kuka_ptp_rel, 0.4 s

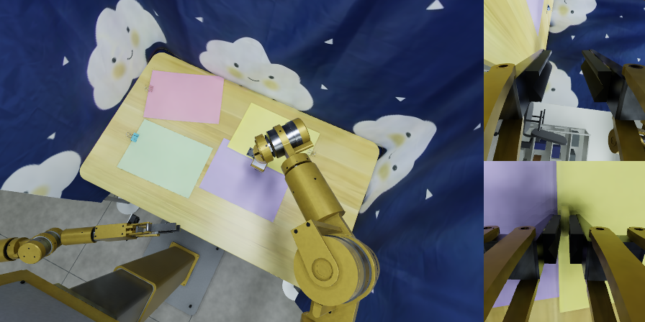R joints 5 85 -38 -42 113 63 -40, 563 -223 26, 19 -1 -98, 98 -3 19, 9. L joints -47 -96 143 -116 -30 3 -32, 227 -59 96, 50 -86 0, 13 8 99, 32. Camera 333 -240 893, 22 10 -97, 43 -90 1

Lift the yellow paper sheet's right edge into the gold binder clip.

R: PTP_REL {A1 -0.93, A2 2.16, A3 -1.06, A4 1.67, A5 -3.11, A6 -3.83, A7 1.46}
R: GRIP(2.5)
L: GRIP(33.7)
